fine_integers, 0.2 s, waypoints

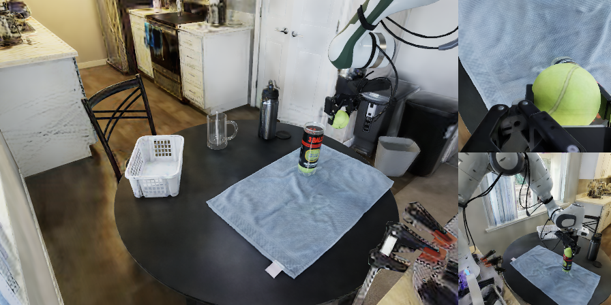R 586 -256 257, 1 3 -100, 26 96 3, 65. Camera 63 635 744, 67 -51 -55, -60 -80 1
58558,-25592,25709,4137,31030,467,6453

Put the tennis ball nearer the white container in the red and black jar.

61387,-23653,28100,4429,31233,82,2401
